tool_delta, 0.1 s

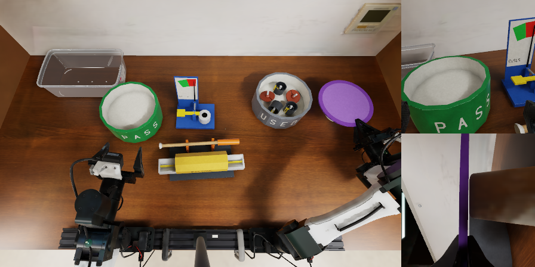R 559 695 336, -29 0 96, 0 100 0, 5. L -225 594 202, 10 10 99, 99 8 -11, 92. Camera 785, 0 92 39, 100 0 0

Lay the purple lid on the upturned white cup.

R505504497500502501495 L500500500
